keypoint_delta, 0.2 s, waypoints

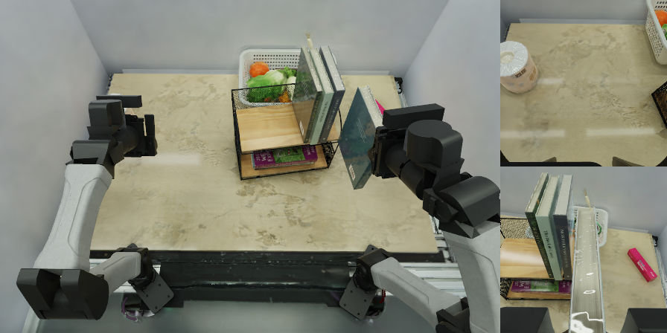R 273 589 357, -11 52 85, 99 -3 14, 19. L -277 717 458, 6 68 73, 100 -4 -4, 61. Camera 939, 0 87 49, 100 -1 0

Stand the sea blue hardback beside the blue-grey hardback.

R500497498513496503475498498 L497502499483504502492497497
